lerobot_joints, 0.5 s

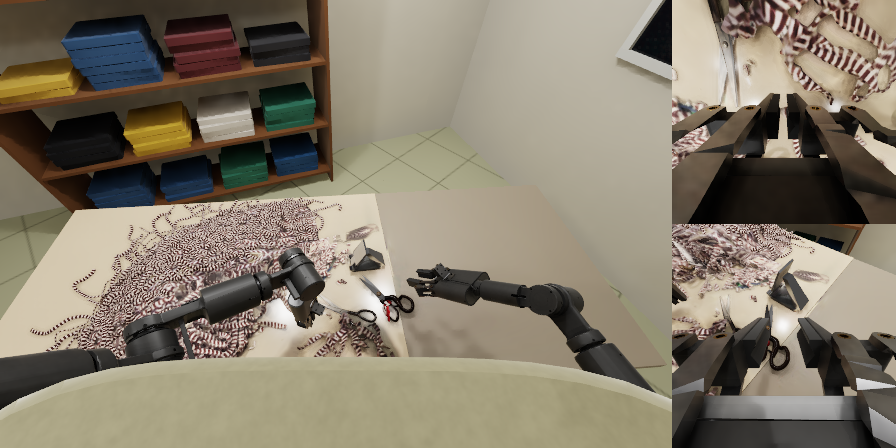R joints -90 64 77 -93 53 49 -40, 544 -224 176, 53 49 -69, 67 -74 -1, 31. L joints -115 -109 150 -46 -14 74 52, 460 97 72, 0 -2 -100, -94 33 -1, 7. Torso joints 337. Base. Camera 120 0 944, 64 2 -77, 0 -100 -2
{"right_j1.pos": -89.8, "right_j2.pos": 63.9, "right_j3.pos": 76.9, "right_j4.pos": -93.3, "right_j5.pos": 53.4, "right_j6.pos": 49.0, "right_j7.pos": -40.2, "right_grip.pos": 40, "left_j1.pos": -115.1, "left_j2.pos": -109.3, "left_j3.pos": 149.5, "left_j4.pos": -46.0, "left_j5.pos": -13.5, "left_j6.pos": 74.3, "left_j7.pos": 52.0, "left_grip.pos": 9, "t1.pos": 336.8, "forward.pos": 0.0, "left.pos": 0.0, "turn_left.pos": 0.0}

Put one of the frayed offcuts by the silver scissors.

{"right_j1.pos": -89.8, "right_j2.pos": 63.9, "right_j3.pos": 76.9, "right_j4.pos": -93.3, "right_j5.pos": 53.4, "right_j6.pos": 49.0, "right_j7.pos": -40.2, "right_grip.pos": 41, "left_j1.pos": -115.1, "left_j2.pos": -109.3, "left_j3.pos": 149.5, "left_j4.pos": -46.0, "left_j5.pos": -13.5, "left_j6.pos": 74.3, "left_j7.pos": 52.0, "left_grip.pos": 5, "t1.pos": 336.8, "forward.pos": 0.0, "left.pos": 0.0, "turn_left.pos": -2.8}
